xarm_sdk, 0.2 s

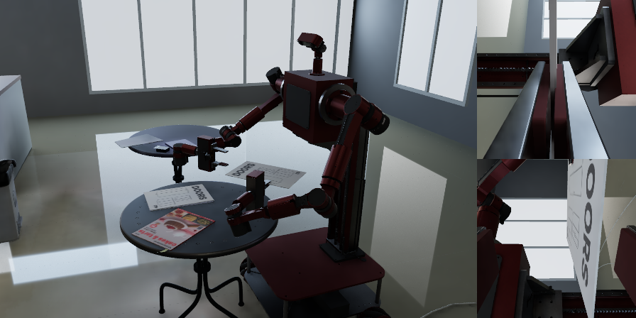R 423 -53 214, -56 83 0, 0 1 -100, 58. L 322 200 179, -76 -65 0, 0 0 100, 2. Camera 988 1677 873, -32 -88 -34, -94 34 0
right.set_servo_cartesian([423.0, -53.0, 214.1, -89.8, -0.5, 34.2])
right.set_gripper_position(538)
left.set_servo_cartesian([322.2, 199.9, 178.6, 90.3, 0.0, -49.2])
left.set_gripper_position(16)

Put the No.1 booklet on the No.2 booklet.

right.set_servo_cartesian([403.6, -27.5, 189.3, -89.7, -0.2, 33.6])
right.set_gripper_position(328)
left.set_servo_cartesian([322.3, 199.8, 178.5, 90.3, 0.1, -49.2])
left.set_gripper_position(0)
